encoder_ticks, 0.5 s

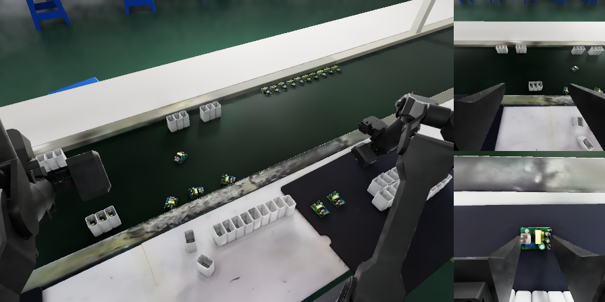R joints -57 142 112 -52 -16 -57, 318 -595 27, 31 3 -95, 4 -100 -2, 39. L joints 0 70 74 -44 0 0, 356 199 332, 77 0 -64, 0 -100 -1, 86. Camera -14 82 689, 61 -33 -72, -48 -88 0
1403,3661,3327,1455,1864,1397,39,2042,2849,2894,1549,2045,2050,86

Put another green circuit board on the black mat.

1403,3657,3333,1445,1864,1397,58,2042,2849,2894,1549,2045,2050,86
